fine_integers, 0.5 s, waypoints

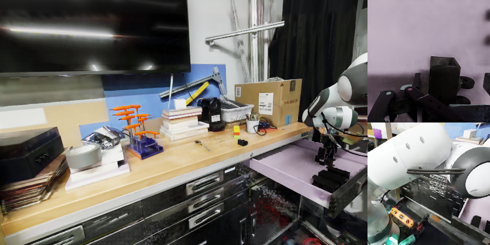R 483 -585 204, -1 0 -100, -7 100 0, 80. Camera 89 383 657, 91 -36 -23, -38 -92 -7
48291,-58505,20377,1053,-31290,-23,7962

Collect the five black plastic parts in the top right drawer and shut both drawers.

49078,-57018,30148,1181,-31273,-92,8315
